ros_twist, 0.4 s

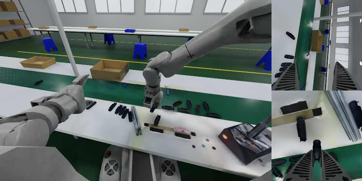R 297 -89 58, 31 -14 -94, 42 91 1, 25. L 186 251 277, 94 0 -33, 33 3 94, 119. Base. Camera -236 26 577, 81 1 -59, 1 -100 0

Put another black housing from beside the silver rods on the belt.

right_twist: {linear: {x: 0.054, y: -0.016, z: -0.004}, angular: {x: 0.00, y: 0.00, z: -0.01}}
right_gripper: {position: 0.021}
left_twist: {linear: {x: 0.000, y: 0.000, z: 0.000}, angular: {x: 0.00, y: 0.00, z: 0.00}}
left_gripper: {position: 0.119}
cmd_vel: {linear: {x: 0.000, y: 0.000}, angular: {z: 0.000}}
